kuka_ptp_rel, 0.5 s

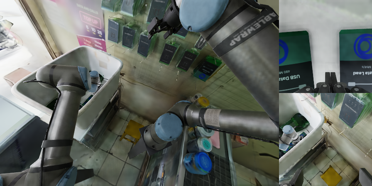R joints -72 -54 -110 -79 84 15, 370 -353 435, 48 3 -88, 2 -100 -2, 88. L joints -107 -171 -65 -36 89 299, 664 -36 -350, -1 0 -100, 69 -72 0, 3. Camera -59 -40 663, 49 -36 -80, -37 -91 19

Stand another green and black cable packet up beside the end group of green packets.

L: PTP_REL {A1 0.00, A2 -0.62, A3 0.49, A4 0.13, A5 0.00, A6 0.00}
L: GRIP(3.7)
